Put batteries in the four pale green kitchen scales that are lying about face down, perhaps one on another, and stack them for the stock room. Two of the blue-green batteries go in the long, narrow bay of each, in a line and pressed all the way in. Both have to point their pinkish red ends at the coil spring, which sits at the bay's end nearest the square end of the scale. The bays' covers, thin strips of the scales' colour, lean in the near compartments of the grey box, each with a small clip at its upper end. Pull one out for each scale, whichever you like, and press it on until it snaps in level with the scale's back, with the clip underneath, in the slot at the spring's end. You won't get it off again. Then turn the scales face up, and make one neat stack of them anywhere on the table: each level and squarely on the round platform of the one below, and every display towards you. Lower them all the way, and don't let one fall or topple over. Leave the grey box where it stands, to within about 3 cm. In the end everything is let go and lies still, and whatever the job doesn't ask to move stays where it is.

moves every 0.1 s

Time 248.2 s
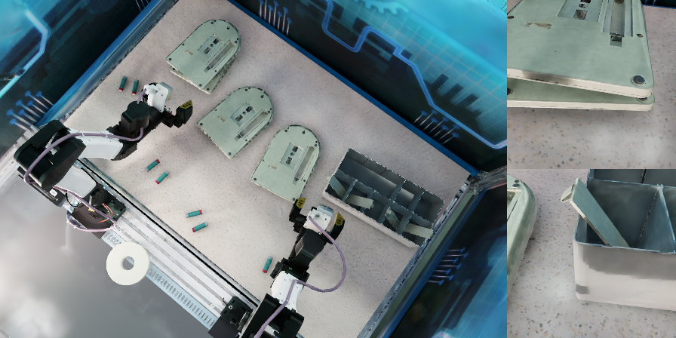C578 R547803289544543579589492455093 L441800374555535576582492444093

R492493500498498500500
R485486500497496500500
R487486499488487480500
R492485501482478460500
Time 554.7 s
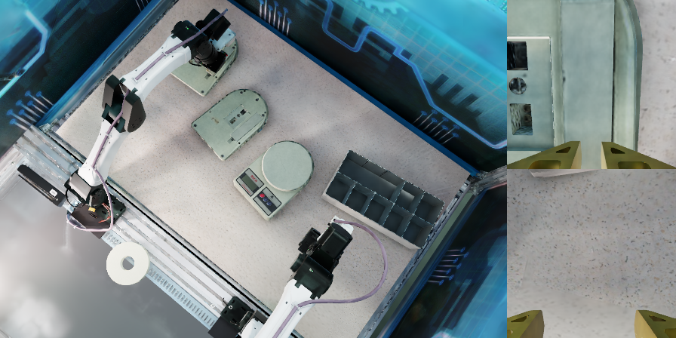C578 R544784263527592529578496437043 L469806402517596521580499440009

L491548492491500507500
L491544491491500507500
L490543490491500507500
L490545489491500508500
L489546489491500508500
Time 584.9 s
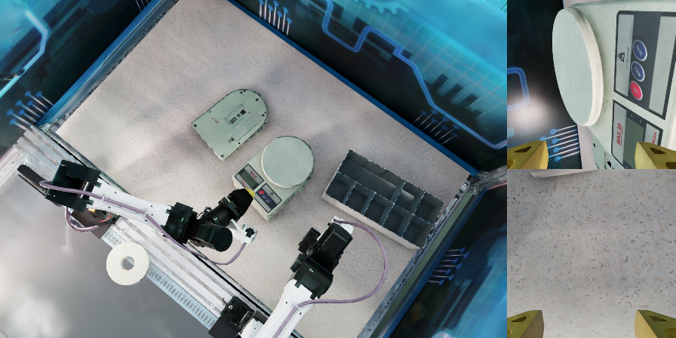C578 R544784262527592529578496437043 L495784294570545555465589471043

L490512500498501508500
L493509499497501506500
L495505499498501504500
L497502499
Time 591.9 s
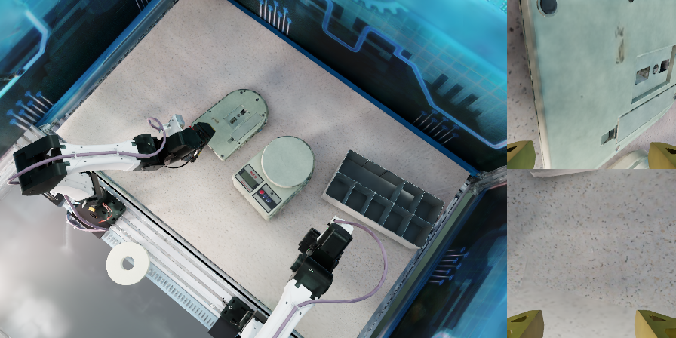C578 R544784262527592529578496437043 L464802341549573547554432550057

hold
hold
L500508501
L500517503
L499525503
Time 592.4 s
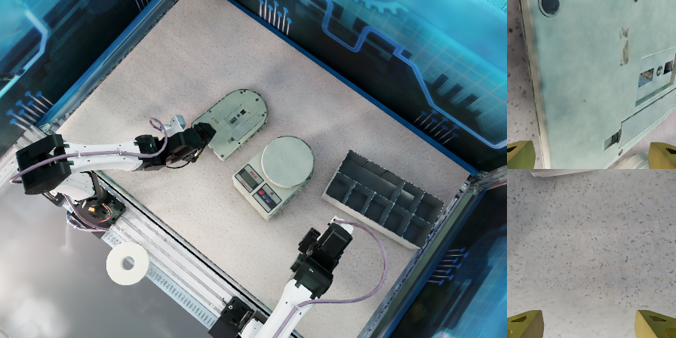C578 R544784262527592529578496437043 L464805341549573547554432550057

L498527503
L500517502
L503505502502502498500
L503499502502502498500
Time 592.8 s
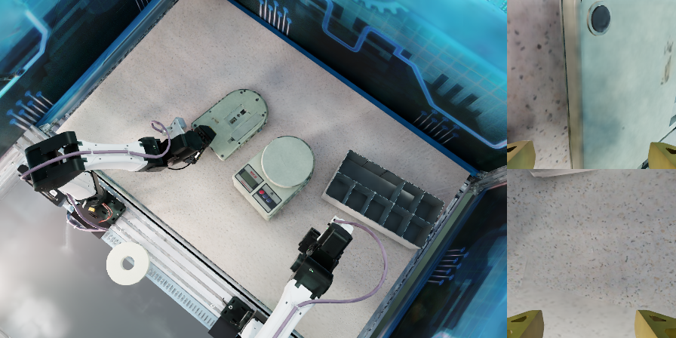C578 R544784262527592529578496437043 L464811342548574547555433550057

L505499504
L506503506
L508504508
L510501508
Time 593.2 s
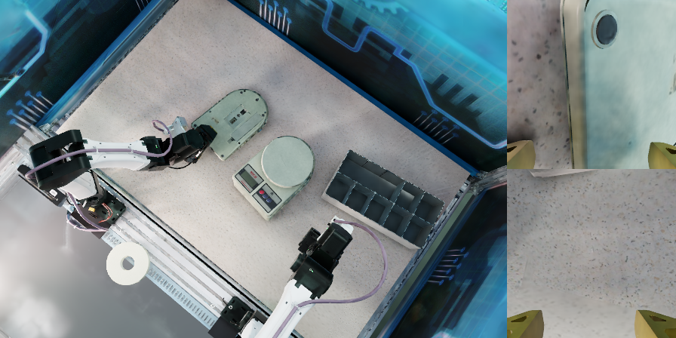C578 R544784262527592529578496437043 L464813343547575547556434549057

L513495509
L515492509501501497500
L515493509
L515494509
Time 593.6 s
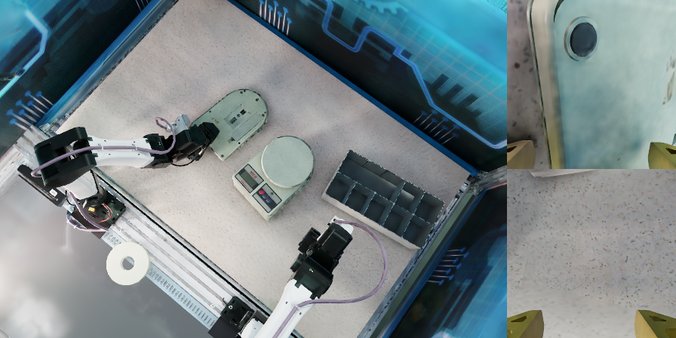C578 R544784262527592529578496437043 L466814345548574547556433550057

L512494506
L509494504
L507494503
L507494503
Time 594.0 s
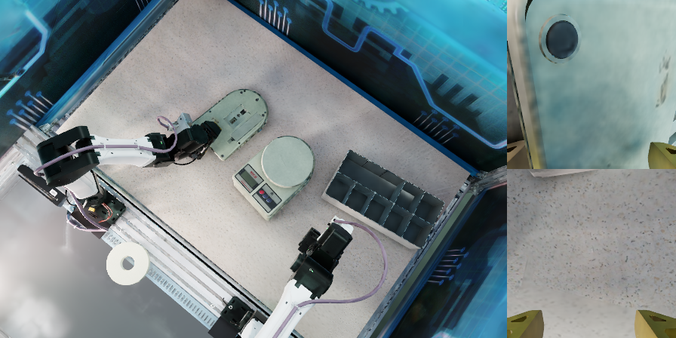C578 R544784262527592529578496437043 L467814346548574546555433549057

L507494503
L506494502
L504496502
L501498501
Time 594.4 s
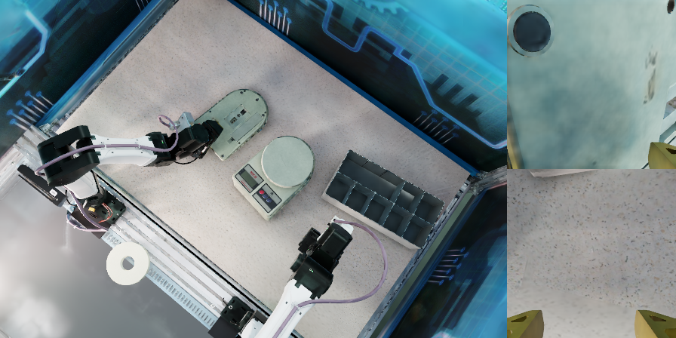C578 R544784262527592529578496437043 L469813346549574546555432549057

L501498501
L501498501
L501498501
L501498501
L501498501
L501498501
L501498501
L501498501
L501498501
L501498501
L501498501
L501498501
L501498500
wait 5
L506488502505499493500
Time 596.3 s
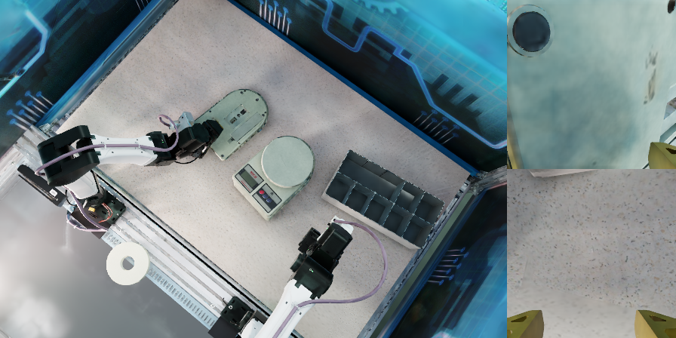C578 R544784262527592529578496437043 L469813346549574546555433549057

L511478504509499486500
L510473504512499483492
L505472503513499482492
L500472501514499483490
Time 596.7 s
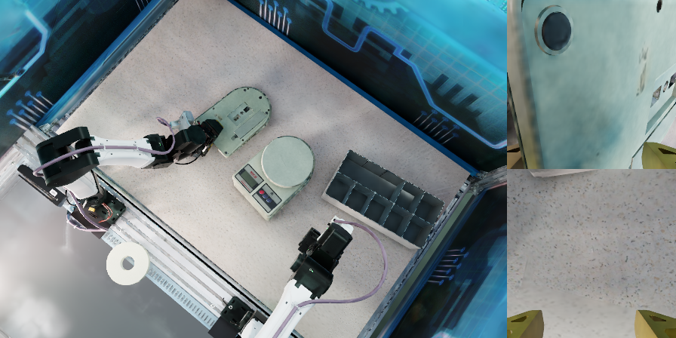C578 R544784262527592529578496437043 L471809347556565552548424544049

L499471501514499484494
L498472501515499484490
L498473501515499484492
L497474501515499484489
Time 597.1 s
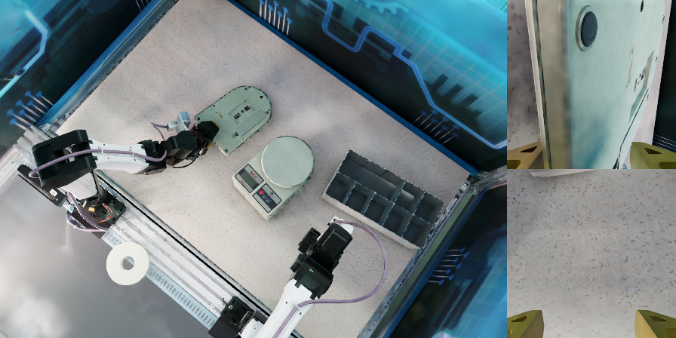C578 R544784262527592529578496437043 L470805347563552558539415535037

L498473501516499484492
L498477501512499487500
L498483500509499491500
L497490499505499494500
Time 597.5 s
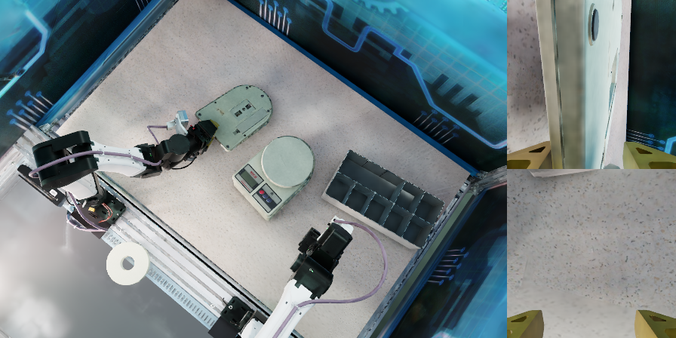C578 R544784262527592529578496437043 L471799348567539563530408526031

L496496498503500497500
L494499497502500498500
L494501497
L494501497
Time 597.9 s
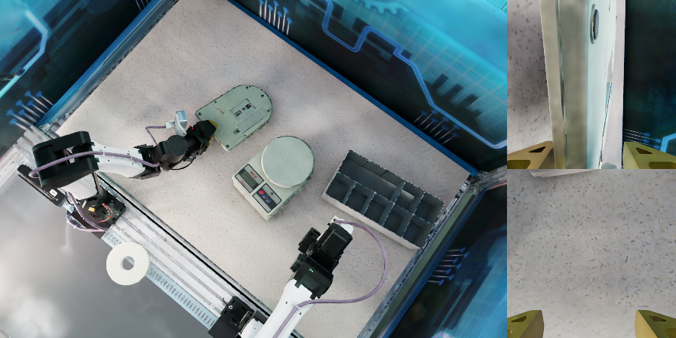C578 R544784262527592529578496437043 L470799348567537564528407524031

L497499498
L500498499
L500498499
hold
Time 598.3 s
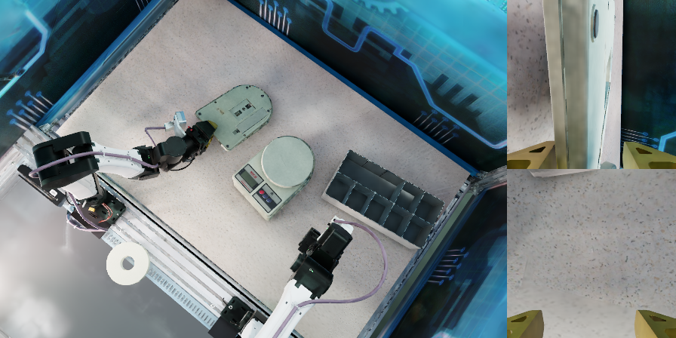C578 R544784262527592529578496437043 L470799348568536564528407524031

hold
hold
hold
L500499500500500500470
L500499500500500500470
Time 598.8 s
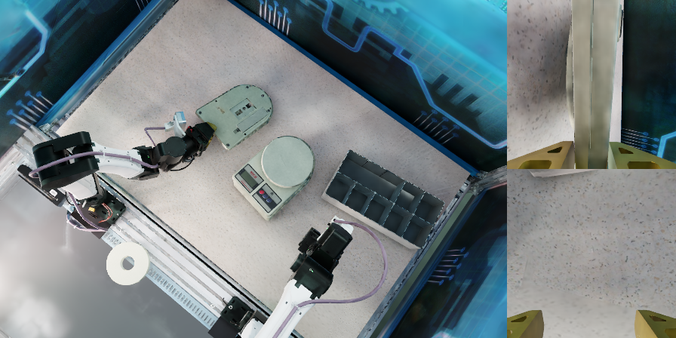C578 R544784262527592529578496437043 L470799347568536564528407524016

L500499500500500500486
L500499500500500500486
L500499500500500500485
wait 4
L498480499504501496490
